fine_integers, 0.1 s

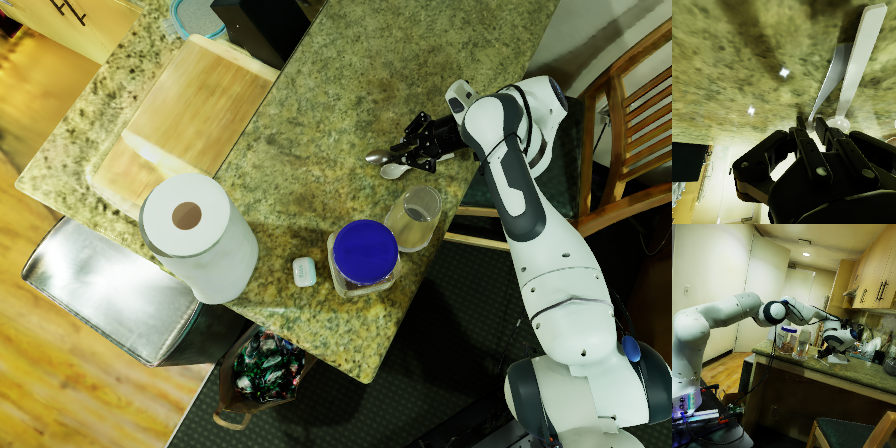R 820 -122 16, 33 64 -69, -89 46 0, 21. Camera 520 203 997, 22 -13 -97, -49 -87 0
81987,-12161,1606,-12414,20517,5321,2116

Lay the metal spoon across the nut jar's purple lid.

81977,-12164,1305,-12420,20547,5327,2171
